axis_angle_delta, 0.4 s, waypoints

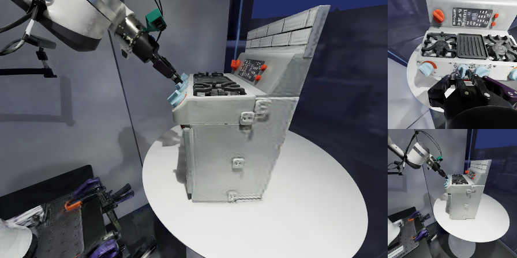R 544 73 366, 57 -43 -70, -59 -81 2, 30. Camera 266 -362 454, 54 69 -48, 78 -62 -2

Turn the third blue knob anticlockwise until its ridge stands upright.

position: -3.5 0.4 2.8; rotation: 0.53 -0.38 -0.76 13.3; gripper: 3.0
